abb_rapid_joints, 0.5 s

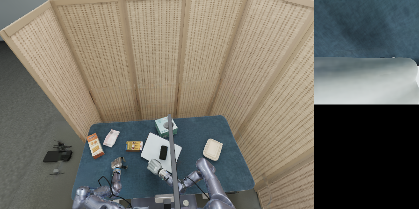R joints 72 -110 13 -92 -29 62 -92, 347 67 70, 4 3 -100, 52 85 4, 42, tips -25 93 119, -42 130 140, -45 75 100, -54 73 77, -71 74 70. L joints -29 -87 -19 -92 30 60 25, 401 306 40, 25 -57 -78, 88 47 -5, 37, tips -2 93 119, 15 125 148, 22 79 88, 35 79 70, 53 83 64. Camera -86 28 1276, 68 1 -74, -2 -100 -3
T_ROB_R: MoveAbsJ [72.0,-110.5,12.9,-91.9,-28.5,62.2,-91.7], vmax, fine, tool0;
T_ROB_R: g_MoveTo 42.4;
T_ROB_R: Set_thumb [-25.5,93.4,118.8];
T_ROB_R: Set_index [-42.0,130.0,139.7];
T_ROB_R: Set_middle [-44.8,75.3,99.5];
T_ROB_R: Set_ring [-53.8,73.2,77.4];
T_ROB_R: Set_little [-71.2,74.1,70.0];
T_ROB_L: MoveAbsJ [-28.6,-87.3,-18.7,-92.2,29.6,60.2,25.2], vmax, fine, tool0;
T_ROB_L: g_MoveTo 36.7;
T_ROB_L: Set_thumb [-1.8,93.1,118.8];
T_ROB_L: Set_index [15.2,125.1,148.2];
T_ROB_L: Set_middle [22.5,78.5,88.2];
T_ROB_L: Set_ring [34.9,78.5,70.1];
T_ROB_L: Set_little [53.0,83.2,64.3];

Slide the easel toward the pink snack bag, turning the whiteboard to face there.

T_ROB_R: MoveAbsJ [60.1,-100.5,8.0,-104.3,-37.6,65.0,-85.1], vmax, fine, tool0;
T_ROB_R: g_MoveTo 53.8;
T_ROB_R: Set_thumb [-25.8,92.9,119.6];
T_ROB_R: Set_index [-42.0,132.2,139.9];
T_ROB_L: g_MoveTo 35.5;
T_ROB_L: Set_thumb [-1.8,92.8,119.3];
T_ROB_L: Set_index [15.1,125.5,148.3];
